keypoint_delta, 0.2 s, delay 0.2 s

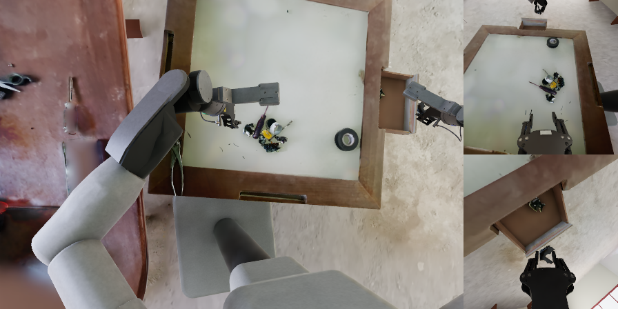R 785 777 193, 33 91 27, 49 -41 77, 35. L 140 734 155, 51 86 5, 6 2 -100, 51. Camera 849, 17 98 5, 99 -17 0

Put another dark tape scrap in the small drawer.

R500500500503498504497502496 L630529495438519477500512457
